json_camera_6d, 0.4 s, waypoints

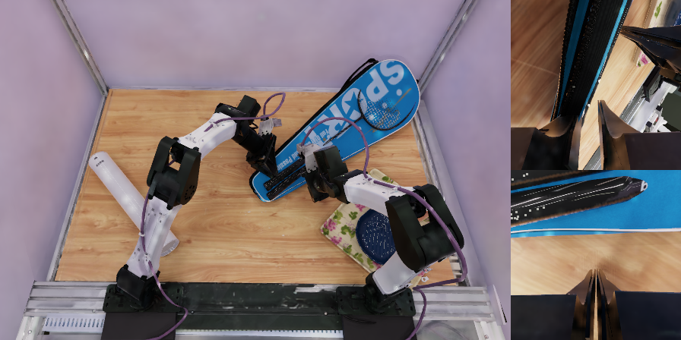R 175 66 1066, -27 0 96, 88 -41 24, 0. L 56 4 1053, 72 51 47, 59 -10 -80, 14. Camera 982, 1 -50 -86
{"right": {"position": [0.175, 0.066, 1.066], "rotation": [-0.390, -0.914, -0.112, 0.882, -0.406, 0.241], "gripper": 0.000}, "left": {"position": [0.056, 0.004, 1.053], "rotation": [0.365, -0.852, 0.374, 0.592, -0.098, -0.800], "gripper": 0.014}}

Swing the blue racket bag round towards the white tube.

{"right": {"position": [0.175, 0.066, 1.066], "rotation": [-0.390, -0.914, -0.112, 0.882, -0.406, 0.241], "gripper": 0.000}, "left": {"position": [0.062, 0.005, 1.045], "rotation": [0.382, -0.856, 0.349, 0.587, -0.067, -0.806], "gripper": 0.000}}
